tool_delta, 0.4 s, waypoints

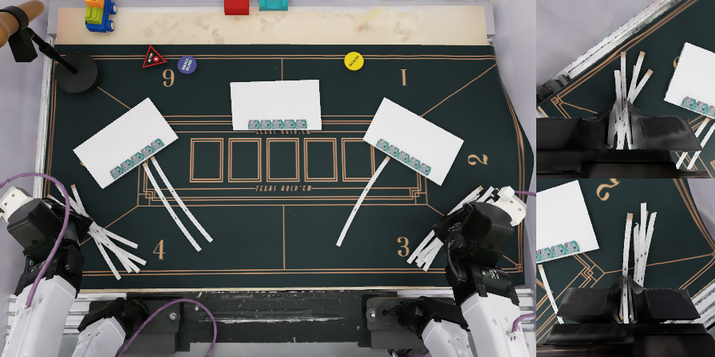R 421 776 1, 46 75 47, 70 2 -72, 9. L -438 782 -1, -52 77 37, 56 -1 83, 20. Camera 813, 1 99 12, 100 -1 0

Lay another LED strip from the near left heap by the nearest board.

R510486480498498501493 L494495501503500499499
